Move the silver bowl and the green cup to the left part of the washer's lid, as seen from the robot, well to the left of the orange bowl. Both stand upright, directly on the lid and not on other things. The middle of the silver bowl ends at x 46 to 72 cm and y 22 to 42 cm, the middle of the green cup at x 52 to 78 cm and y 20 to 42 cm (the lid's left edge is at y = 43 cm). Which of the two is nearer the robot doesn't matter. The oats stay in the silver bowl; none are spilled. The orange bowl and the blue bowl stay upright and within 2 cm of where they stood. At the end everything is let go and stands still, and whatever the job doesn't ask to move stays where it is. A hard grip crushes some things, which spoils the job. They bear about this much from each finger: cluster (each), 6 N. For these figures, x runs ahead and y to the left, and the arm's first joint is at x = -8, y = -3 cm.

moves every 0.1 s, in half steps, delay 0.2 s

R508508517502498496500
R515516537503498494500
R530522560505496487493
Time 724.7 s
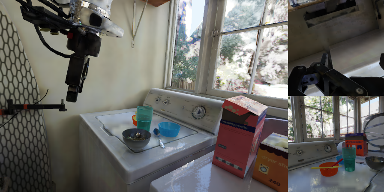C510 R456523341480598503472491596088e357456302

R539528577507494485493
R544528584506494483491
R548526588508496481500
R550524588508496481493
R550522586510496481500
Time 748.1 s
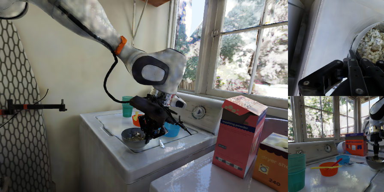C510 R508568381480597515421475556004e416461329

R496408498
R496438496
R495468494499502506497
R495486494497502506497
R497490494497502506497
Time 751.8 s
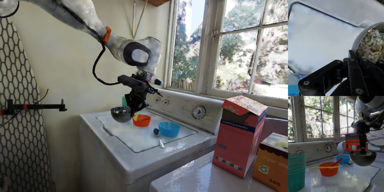C510 R488554414476596512418474551004e411460336

R466520590502496496497
R468518591
R471516593504496498497
R473516595
R473516597504496498497
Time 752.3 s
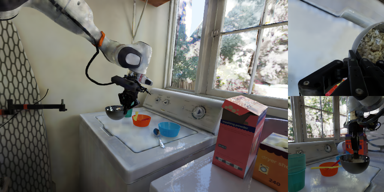C510 R477556430477597510416475548004e411462341

R473516597
R471518599504496498497
R471518601
R471520601
R471522601504498498497
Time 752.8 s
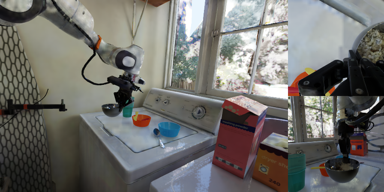C510 R469557445477597509414475545004e413465347

R471522601
R471524601504498500497
R471526599504498500497
R483522578
R488526569
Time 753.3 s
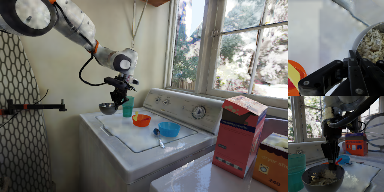C510 R461559459477597508413476543004e414469353

R492526561
R491526557504500500497
R493524551
R496526541
R501528532
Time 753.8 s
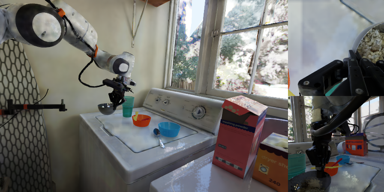C510 R456563469477597508412476542004e416474360

R504530526
R506530522
R506528522
R506528520
R504526520
